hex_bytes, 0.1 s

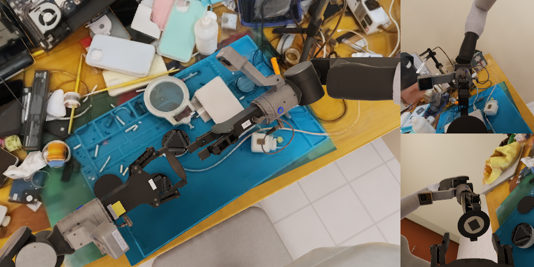R -1 638 185, -82 0 -57, -29 87 41, 69. L -56 646 152, 79 16 59, 45 51 -74, 66. Camera 810, 0 95 32, 100 0 0

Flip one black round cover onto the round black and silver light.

8008008008008008000108317EB7FE8398AF82921B
